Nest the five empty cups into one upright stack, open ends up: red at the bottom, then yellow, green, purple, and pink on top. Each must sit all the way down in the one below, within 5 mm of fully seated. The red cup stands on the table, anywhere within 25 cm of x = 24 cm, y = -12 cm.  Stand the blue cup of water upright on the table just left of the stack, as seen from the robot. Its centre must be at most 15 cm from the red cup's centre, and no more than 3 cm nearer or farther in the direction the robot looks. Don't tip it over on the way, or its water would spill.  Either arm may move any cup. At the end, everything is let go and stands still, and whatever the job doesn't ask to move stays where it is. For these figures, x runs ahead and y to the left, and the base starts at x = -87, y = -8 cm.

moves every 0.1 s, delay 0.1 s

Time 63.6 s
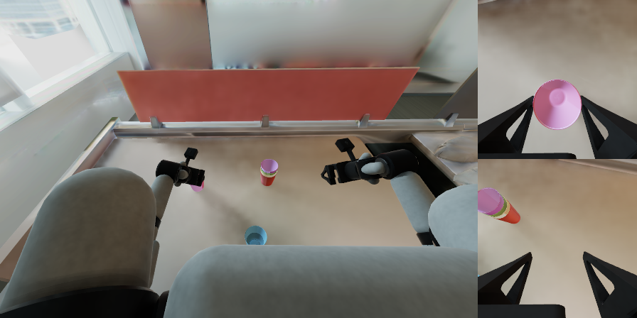C545 R586637365485582555597500525088e597598258 L448661381516582555596499473076e442602273

L501500499500500500488
L503491498500500500488
L505482498499500499488
L519468501500502500490
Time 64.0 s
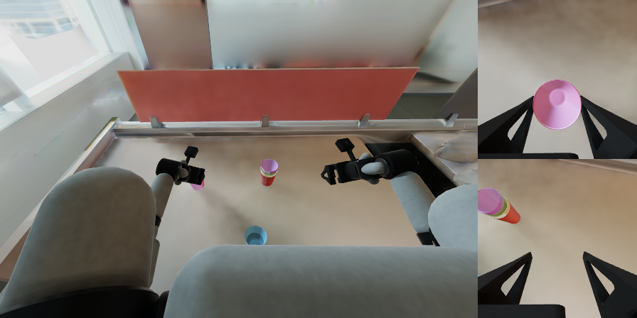C545 R586637365485582555597500525088e597598258 L450659381517581555596499472075e442601273

L533462502500503500490
L551461506500506499490
L561466508500507499490
L567470507500509499490
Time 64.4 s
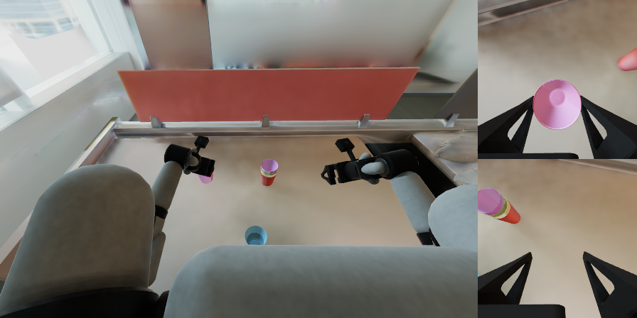C545 R586637365485582555597500525088e597598258 L464646382519582554594499467075e444601276

L567470507501510499490
L563470508501510500490
L562469509501510500490
L556473508500508500490
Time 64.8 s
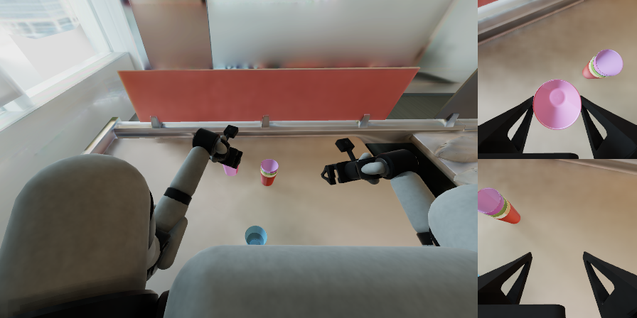C545 R586637365485582555597500525088e597598258 L492635384529582550588498453075e452599285

L548477507500507501490
L533485504500505501490
L520490503
L505497501
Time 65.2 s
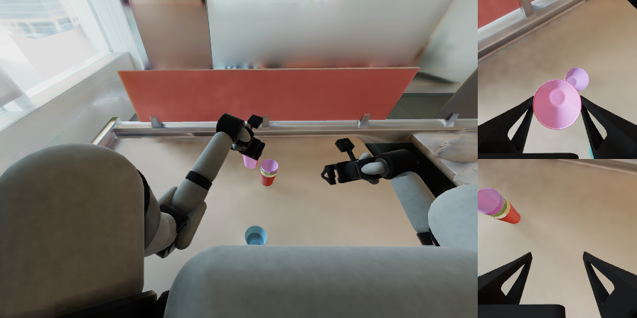C545 R586637365485582555597500525088e597598258 L511627386533581548583498445075e460595293

Le497496503
L498501498e495497502
hold
L496502500
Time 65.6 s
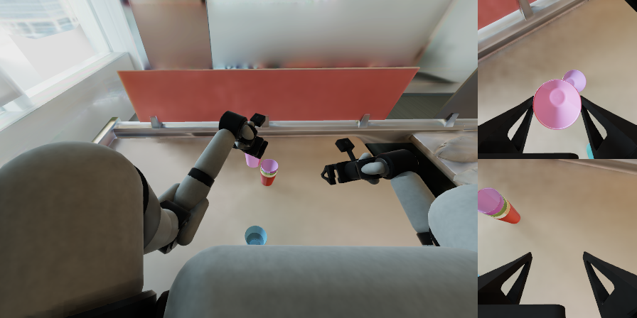C545 R586637365485582555597500525088e597598258 L512626386533581548584498445075e461594294

L497502500
L498501500
hold
hold
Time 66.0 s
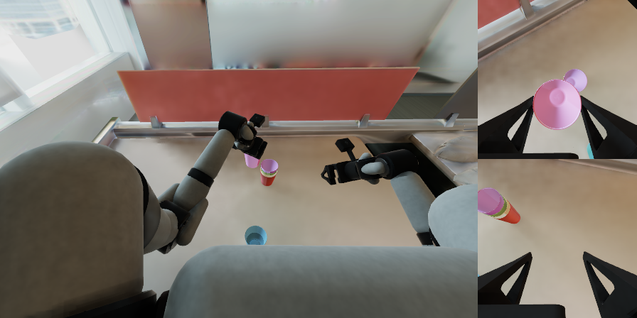C545 R586637365485582555597500525088e597598258 L512626386533582548584499445075e461593294

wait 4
L507498500500501500490
L514495501
L531489503501504500490
L546484504502506500490
L545493505503506500490
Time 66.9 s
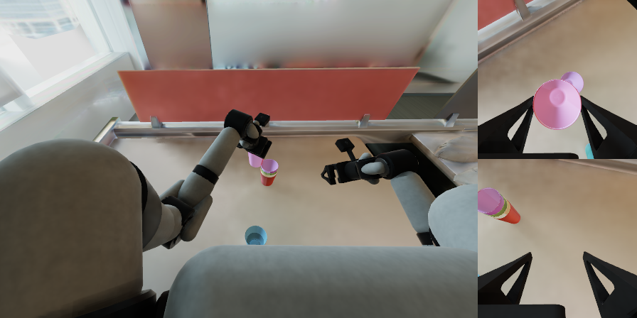C545 R586637365485582555597500525088e597598258 L518625387533582547582499443075e463592296

L537505505503505500490
L521523503
L511531501
L505531500e501502498
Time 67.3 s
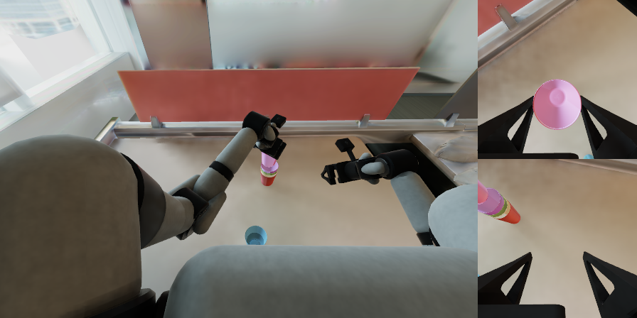C545 R586637365485582555597500525088e597598258 L530628388535581547579502438075e469590299

L506531497e500503497
L504531494
L501525498
L502518499
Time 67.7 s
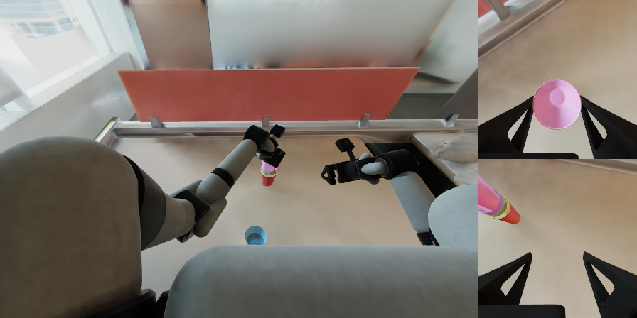C545 R586637365485582555597500525088e597598258 L531639389535581547579502439075e470591298

L503516498
L504510498
L505506498
L506502498500501499516
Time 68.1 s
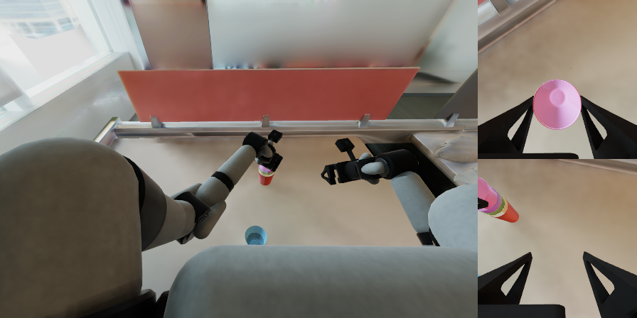C545 R586637365485582555597500525088e597598258 L529646389533581548579503439075e470591298

L506502498500501499516
L506502498500502499512
L506501498
L505500499
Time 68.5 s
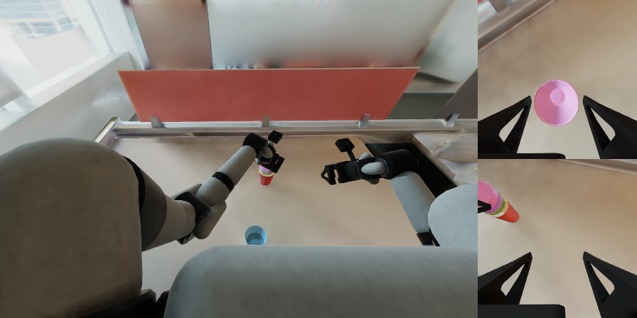C545 R586637365485582555597500525088e597598258 L530646389534581547579503439088e470591298

L504500499
L504500499
L504500499
L503500499
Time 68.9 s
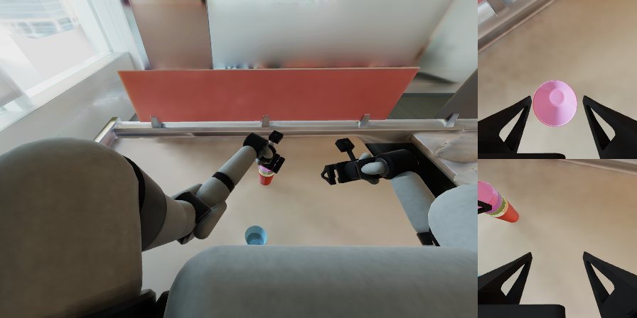C545 R586637365485582555597500525088e597598258 L530646389535581547579502438088e470591298

hold
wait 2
L498493497
L497485494
L489482476500502500500
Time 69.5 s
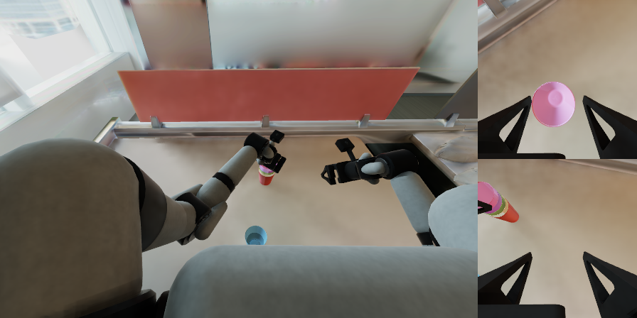C545 R586637365485582555597500525088e597598258 L532644388536580547578502437088e469592297

L478488460499503501500
L468503443498506502500
L463511437497509502500
L463514434497512502500
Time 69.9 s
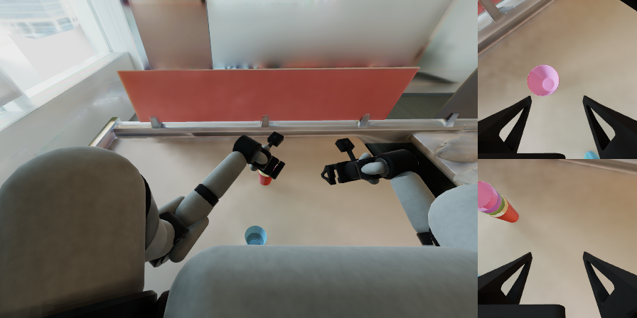C545 R586637365485582555597500525088e597598258 L526637372542579545573501431088e456597287

L464512435497513503500
L466510435498514502500
L467508436498514501500
L466509435498514502500
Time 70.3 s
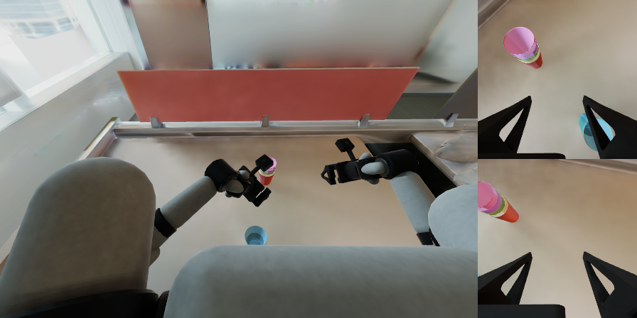C545 R586637365485582555597500525088e597598258 L514640346548580535558501419088e433593273

L467509434498514502500
L469510436498512501500e454443476
L469511438498510502500e463437484
L475512454499506503500
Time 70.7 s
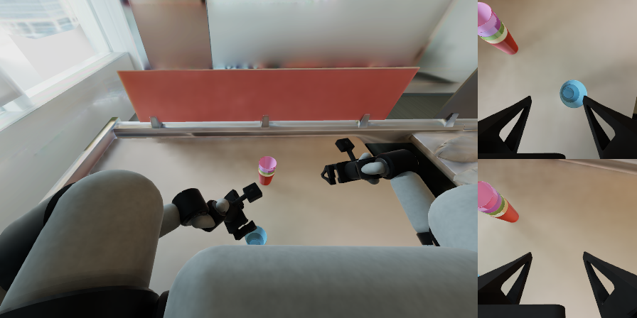C545 R586637365485582555597500525088e597598258 L504643320555580524542498409088e415577261

L486512468500504502500
L500514485
L507513496
L506508504e506503511
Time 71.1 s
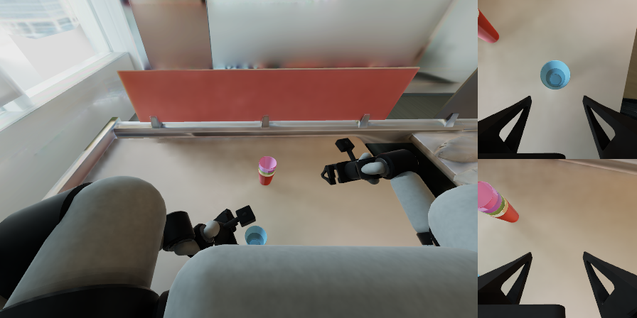C545 R586637365485582555597500525088e597598258 L500648309555581520537498407088e410568258

L504505502e504496514
L499498510503499501500
L498494515504499501500
L499497505
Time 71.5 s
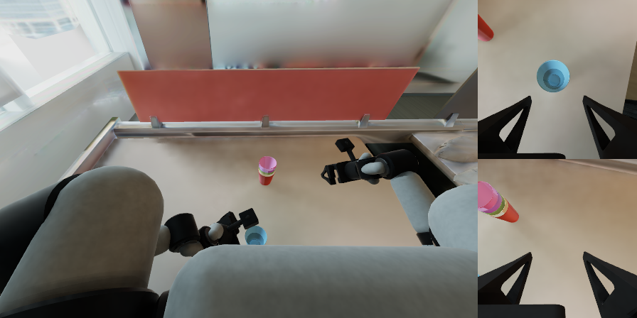C545 R586637365485582555597500525088e597598258 L501651308555581519536497407088e411569261

L499498504
L499498504
L499498503
L499498503
L499499502
L499499502
hold
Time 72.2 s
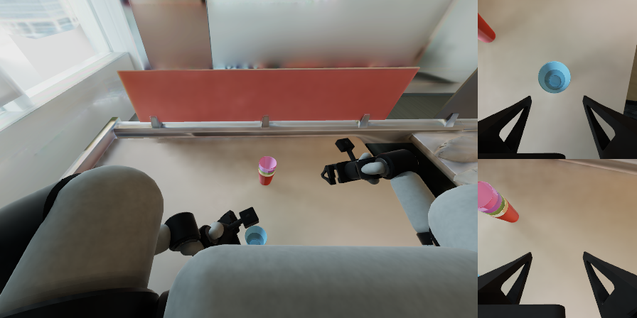C545 R586637365485582555597500525088e597598258 L502651309555581520537498407088e412569261

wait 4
L502506501
L503512503
L508523506
L513529508
L521525504e518525509
